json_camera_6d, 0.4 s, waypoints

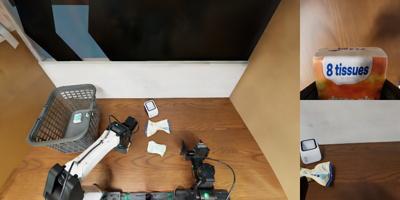R 238 242 698, -1 -70 71, 100 0 2, 98. L -154 268 716, -13 54 83, 27 -79 56, 52. Camera 871, 1 -67 -74
{"right": {"position": [0.238, 0.242, 0.698], "rotation": [0.014, -0.712, -0.702, 1.000, 0.002, 0.017], "gripper": 0.098}, "left": {"position": [-0.154, 0.268, 0.716], "rotation": [-0.954, -0.297, 0.040, 0.268, -0.785, 0.558], "gripper": 0.052}}

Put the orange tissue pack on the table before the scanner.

{"right": {"position": [0.238, 0.242, 0.698], "rotation": [0.015, -0.711, -0.703, 1.000, 0.003, 0.018], "gripper": 0.098}, "left": {"position": [-0.120, 0.333, 0.776], "rotation": [-0.948, -0.288, 0.133, 0.306, -0.718, 0.625], "gripper": 0.046}}
